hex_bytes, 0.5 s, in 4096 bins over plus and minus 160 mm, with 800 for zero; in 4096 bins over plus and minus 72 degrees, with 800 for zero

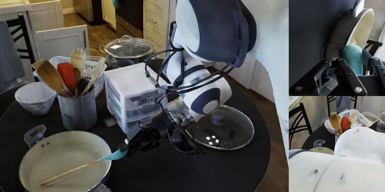R -55 595 591, -82 51 -24, -41 -83 -37, 37. Camera 702, 0 56 83, 100 0 0

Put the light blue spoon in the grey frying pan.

8127CA81A7FC7F6807FFF
